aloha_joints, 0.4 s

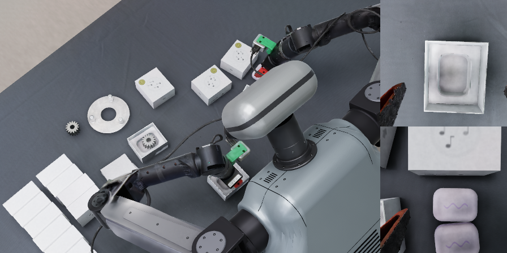R joints 15 109 -50 -46 -61 57, 393 -350 70, 41 9 -91, 22 -98 0, 91. L joints -12 161 -36 37 90 -30, 197 8 94, -1 -34 -94, -100 0 1, 91. Camera -81 399 1390, 32 -28 -90, -66 -75 0
[-0.201, 2.802, -0.626, 0.638, 1.570, -0.517, 1.00, 0.263, 1.911, -0.880, -0.801, -1.066, 1.001, 1.00]

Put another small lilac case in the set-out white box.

[-0.297, 2.822, -0.587, 0.560, 1.550, -0.585, 1.00, 0.263, 1.911, -0.880, -0.801, -1.066, 1.001, 1.00]
